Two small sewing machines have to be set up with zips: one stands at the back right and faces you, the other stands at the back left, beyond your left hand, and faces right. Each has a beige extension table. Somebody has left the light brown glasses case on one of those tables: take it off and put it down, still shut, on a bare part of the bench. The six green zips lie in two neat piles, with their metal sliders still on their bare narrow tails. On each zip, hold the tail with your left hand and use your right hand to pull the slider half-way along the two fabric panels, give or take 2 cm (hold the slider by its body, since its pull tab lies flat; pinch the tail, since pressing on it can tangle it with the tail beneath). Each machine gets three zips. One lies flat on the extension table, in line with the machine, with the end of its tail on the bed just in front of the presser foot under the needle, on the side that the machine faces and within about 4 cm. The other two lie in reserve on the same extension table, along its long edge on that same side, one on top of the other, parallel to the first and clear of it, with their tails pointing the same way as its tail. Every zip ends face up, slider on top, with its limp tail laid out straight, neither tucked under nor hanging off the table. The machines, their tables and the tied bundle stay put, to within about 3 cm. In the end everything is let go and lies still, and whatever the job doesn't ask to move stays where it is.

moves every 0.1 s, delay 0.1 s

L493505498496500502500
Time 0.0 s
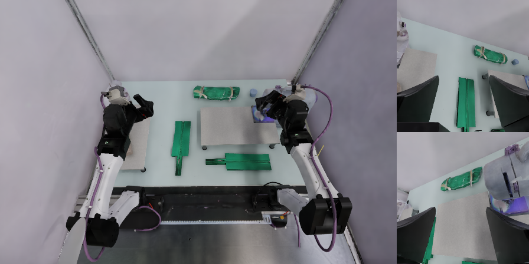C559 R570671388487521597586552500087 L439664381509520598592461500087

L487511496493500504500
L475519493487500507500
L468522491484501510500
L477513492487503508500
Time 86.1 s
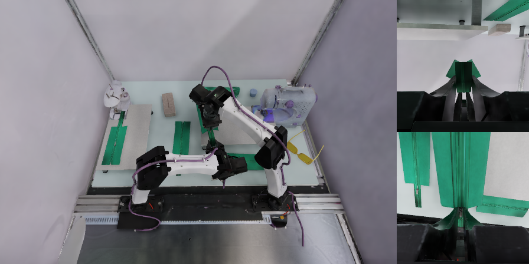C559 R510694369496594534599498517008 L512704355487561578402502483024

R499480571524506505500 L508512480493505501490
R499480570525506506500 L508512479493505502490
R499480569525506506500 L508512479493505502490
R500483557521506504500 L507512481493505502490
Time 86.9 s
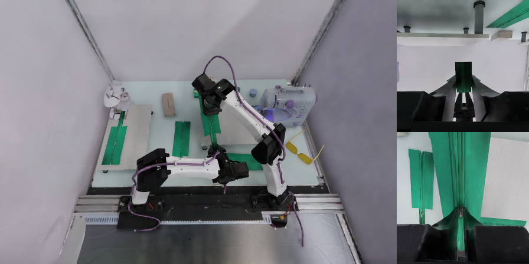C559 R510689386495586551599499511008 L515707349491565575401501487024

R497500509503500502500 L499501501
R497501507 L499499503
R497501506 L500499503
R498502504 L501498503
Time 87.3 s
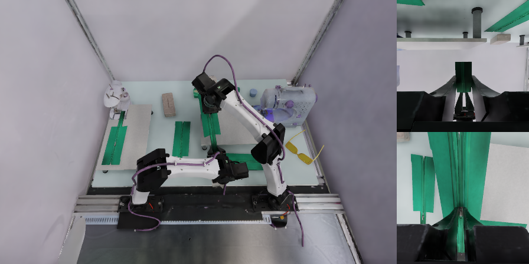C559 R510689388495585553599499511008 L514708348490568573401500487024

R498503502 L501497503503501500490
R499503501 L501497503503501500490
R499503501 L501497503503500500490
R499503500 L501497502503501501490
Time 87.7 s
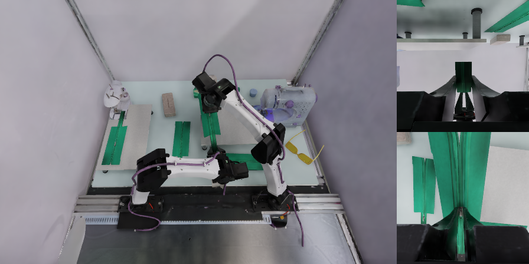C559 R510688389494584554599500511008 L514708348490568573401500487024

R499502499 L500497502503501501490
R499502498 L500497502
R499502498 L500498502
R500502497 L501498502
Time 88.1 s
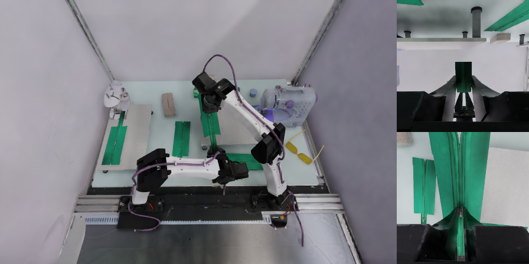C559 R509689390494584554599500511008 L514708349490567573401500487024

R500501497 L501498502
R500501497 L501498501
R500499498 L501498501
R501499498
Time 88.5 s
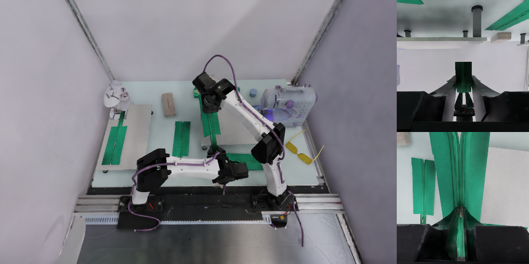C559 R510689390494584554599500511008 L514707349490566574401500487024

R500499498
R500499498
R500499498
R500499498
R500499498
R500499498
R500499498499500500528
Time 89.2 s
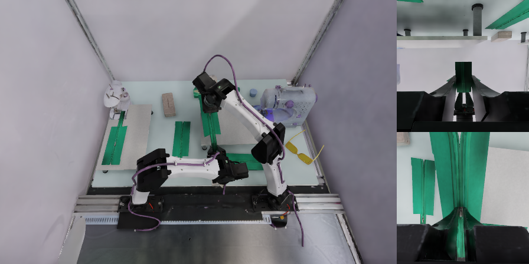C559 R510689390495584554599500511008 L514707349490566575401499488024

R500499498499500500528
R500499499500500500523
L499503498
L499503498498498498490
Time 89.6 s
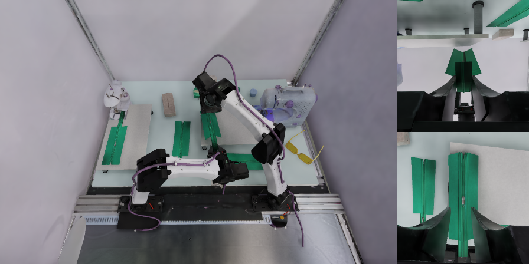C559 R510689390494584554599500511035 L515707349491565576401498489025

L498502499498498498490
L498502499
L499502499498498498490
L499502499
R504494492500499500500 L500502499
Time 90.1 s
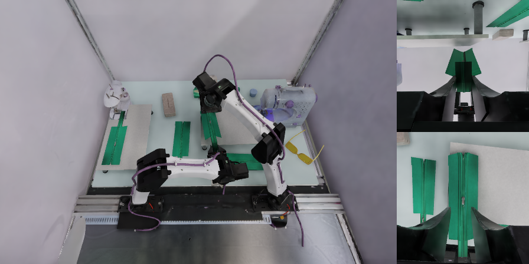C559 R510689390494584554599500511035 L515707349491565576401499489025

R508487485500497500500 L500502499
R517487474501495500500
R526485464502493500500
R528484464504492501500
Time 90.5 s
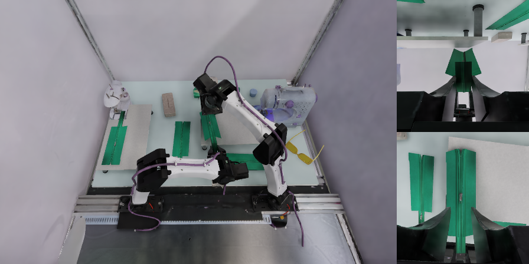C559 R513690385495586552599498512035 L514707349491566575401500488025

R525482470507490503500 L496499499500498497490
R522489474507489504500 L492498497500495494490
R519498478505489502500 L485497494500490488490
R515500483505490502500 L478496492500486483490
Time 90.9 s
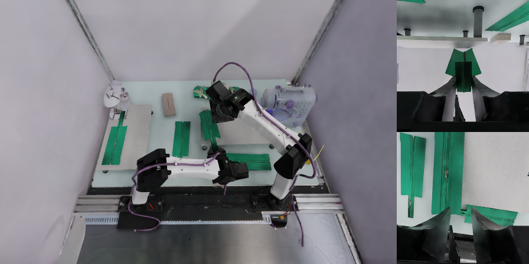C559 R522686374491584553598499518035 L514708349491567574401503485025

R509498492505492502500 L472494491501483480490
R506499496504494502500 L470492490501482478490
R503499500503496501500 L470492491501481478490
R501499502503497501500 L469492492500480479490
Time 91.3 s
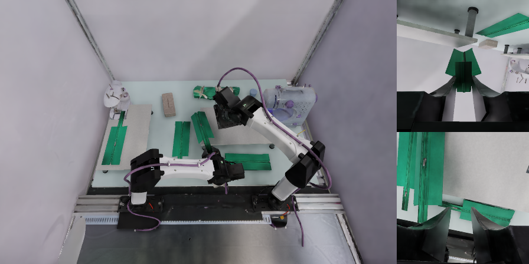C559 R525686369487583554597500524035 L508706347492568573407521471025

R501499502502497501500 L469492494500480479490
R502499502502498501500 L468491496500480480490
R503499502 L466490498501479480490
R502499502 L465488501501478480490
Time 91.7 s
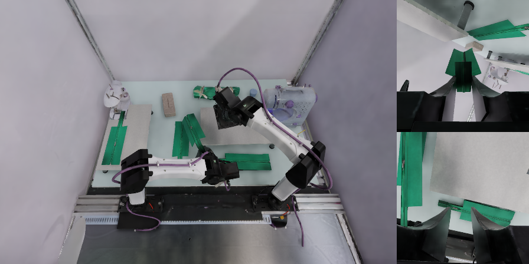C559 R525687369486583554597500525035 L501703345494569572420540455025

R502499501 L464487504501478481490
R501498501 L463486505501478481490
R501499501 L462484507500478481490
L463482509500478481490
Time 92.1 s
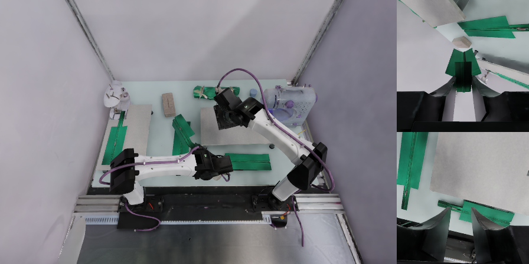C559 R525686369485582555596500527035 L493697346493569572440555441025

L463480511500479482490
L464478513500479482490
L466474516500480481490
L469470518501480480490
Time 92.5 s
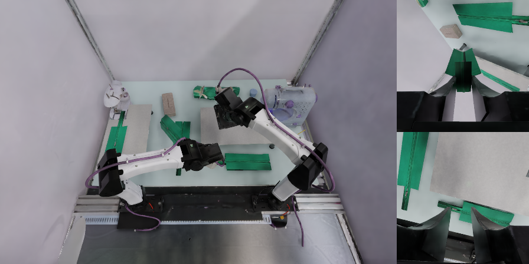C559 R525686369484582556596500527035 L481691350490571570464563431025

L480475514501486484490
L483473515501488484490
L483474516500489484490
L485476516500490486490
